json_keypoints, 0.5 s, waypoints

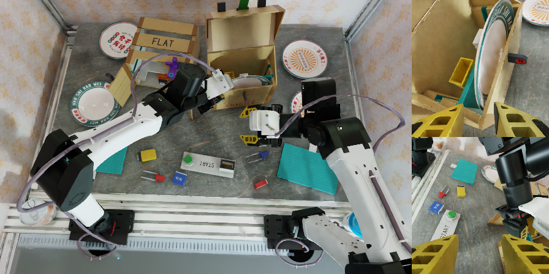R 236 -112 258, 13 88 -46, 95 3 32, 43. L 397 -45 160, 58 -56 -59, -80 -52 -30, 30. Camera 10 -29 844, 32 2 -95, 3 -100 -1
{"right": {"points": [219.9, -217.7, 313.2, 205.9, -113.1, 248.1, 265.6, -111.4, 268.5]}, "left": {"points": [327.1, 23.0, 230.0, 377.2, -57.5, 152.3, 416.9, -31.8, 167.2]}}

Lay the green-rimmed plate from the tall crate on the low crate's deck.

{"right": {"points": [219.9, -217.7, 313.3, 206.3, -113.0, 248.3, 265.1, -111.3, 268.5]}, "left": {"points": [336.8, 8.7, 225.3, 391.8, -72.4, 152.1, 429.4, -46.9, 167.8]}}
